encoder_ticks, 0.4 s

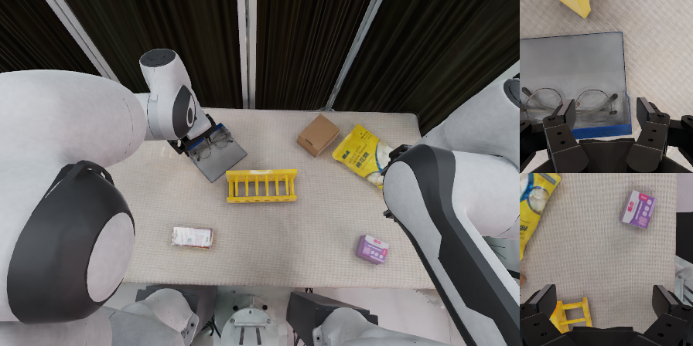R joints 1 -40 -1 -154 1 112 46, 324 -245 298, -5 3 -100, -100 1 5, 85. L joints -8 11 7 -136 -10 140 97, 476 226 99, -11 -9 -99, -70 71 2, 57. Camera 134 32 867, 34 0 -94, 10 -99 4
2061,1598,2039,297,2059,3321,2566,85,1961,2171,2123,497,1935,3644,3148,57

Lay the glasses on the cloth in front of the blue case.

2061,1598,2039,297,2059,3321,2566,85,1971,2259,2107,546,1900,3661,3247,57
